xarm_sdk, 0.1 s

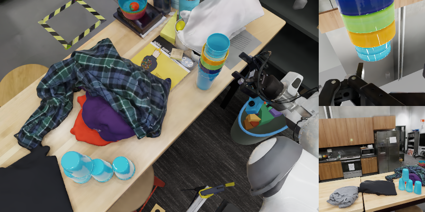R 609 243 247, -18 91 37, -95 -26 18, 88. Camera 123 149 909, 30 26 -92, 65 -76 0
arm.set_servo_cartesian([609.4, 243.3, 247.5, 25.7, 65.9, 129.2])
arm.set_gripper_position(847)

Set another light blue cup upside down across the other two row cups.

arm.set_servo_cartesian([626.9, 249.5, 241.2, 8.6, 65.7, 107.6])
arm.set_gripper_position(848)
